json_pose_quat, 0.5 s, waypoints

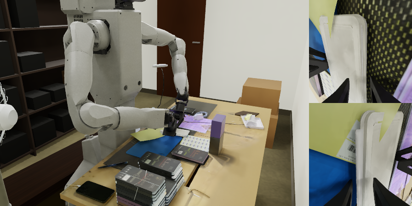R 325 129 23, -16 65 -75, -20 72 67, 27. L 296 222 25, 16 -66 -74, -18 71 -68, 28. Camera 958 -983 679, -53 77 -34, 82 57 0
{"right": {"position": [0.325, 0.129, 0.023], "rotation": [0.042, 0.121, -0.926, -0.354], "gripper": 0.027}, "left": {"position": [0.296, 0.222, 0.025], "rotation": [0.041, -0.114, 0.925, -0.361], "gripper": 0.028}}

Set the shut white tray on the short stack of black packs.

{"right": {"position": [0.319, 0.140, 0.024], "rotation": [0.042, 0.121, -0.926, -0.356], "gripper": 0.028}, "left": {"position": [0.301, 0.212, 0.023], "rotation": [0.041, -0.115, 0.927, -0.356], "gripper": 0.029}}
